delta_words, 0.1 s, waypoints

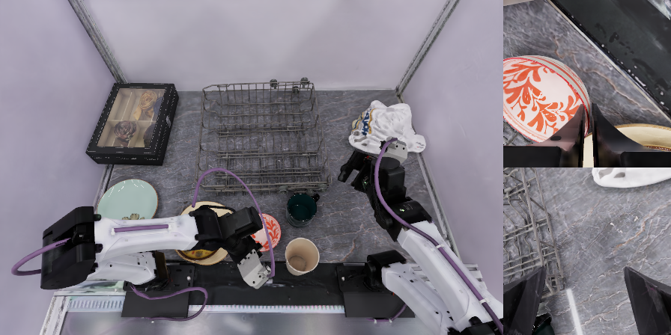R 293 711 384, 11 50 86, 94 24 -26, 85. L -32 801 194, 42 90 -9, -74 28 -61, 5. Camera 853, -2 87 49, 100 3 0

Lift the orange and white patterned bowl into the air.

R right 0 L left 3 down 8 near 1 tipaway 0 close 5
